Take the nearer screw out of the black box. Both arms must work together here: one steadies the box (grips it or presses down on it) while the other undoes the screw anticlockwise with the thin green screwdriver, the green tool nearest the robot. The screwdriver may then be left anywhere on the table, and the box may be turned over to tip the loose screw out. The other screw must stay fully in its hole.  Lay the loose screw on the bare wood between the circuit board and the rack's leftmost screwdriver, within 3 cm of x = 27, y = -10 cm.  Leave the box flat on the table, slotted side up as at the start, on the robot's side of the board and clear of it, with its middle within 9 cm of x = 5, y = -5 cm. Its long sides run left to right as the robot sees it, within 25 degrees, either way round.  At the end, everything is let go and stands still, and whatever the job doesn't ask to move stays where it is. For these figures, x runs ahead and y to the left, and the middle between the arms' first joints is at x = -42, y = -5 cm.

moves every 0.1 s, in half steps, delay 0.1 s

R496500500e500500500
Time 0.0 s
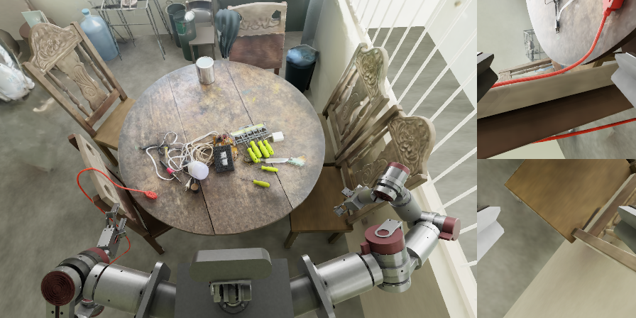C559 R610784365499595531573480566082e658740329 L376781356494535593502594465082e375733212

R486500501498494504500e496504502
R474500503496488508500e492510502
R460502502491486512500e488512503
R446502503491482516500e486514505
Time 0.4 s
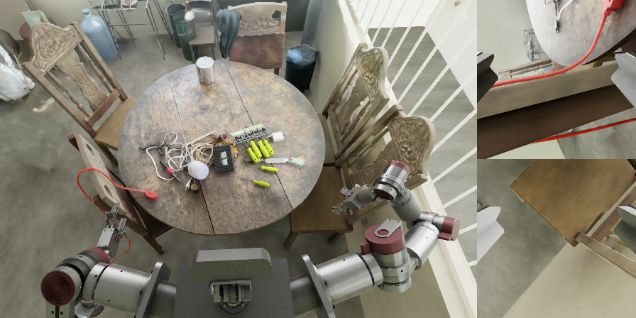C559 R607784365494596529570483570082e657741329 L376781356494535593502594465082e375733212

R436500507491478520500e482518505
R428498507489474524500e478522505
R420494508491472528500e474524505
R413490512492472532500e472528505
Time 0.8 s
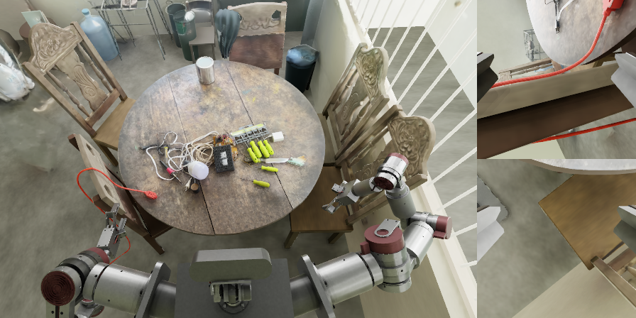C559 R593784367476595520557497582082e654745331 L376781356494535593502594465082e375733212

R411488514492470534500e470528505
R409486518494470536500e466528504
R409484524498472538500e464532502
R411484528500476540500e462532500
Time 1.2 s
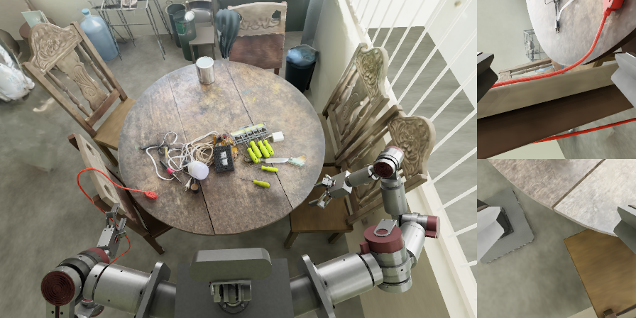C559 R575781371450586509536511593082e648751331 L376781356494535593502594465082e375733212

R414484532502478542500e462532498
R420486536504480542500e460532496
R426490541506486540500e458532496
R432496543506490538500e456530494
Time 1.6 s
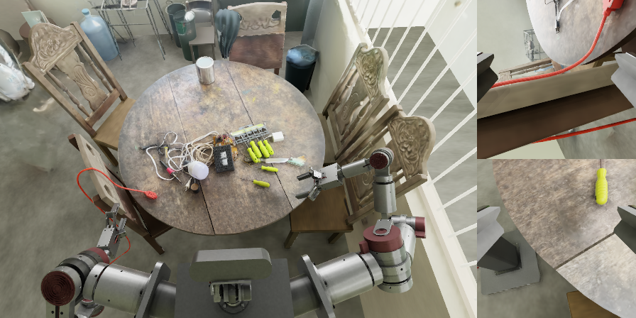C559 R558778379427568502516514598082e640757331 L376781356494535593502594465082e375733212

R438504543508492536500e456530492
R444512545508496534500e458528490
R450520546508500532500e459526488
R456528542509504528500e459526488
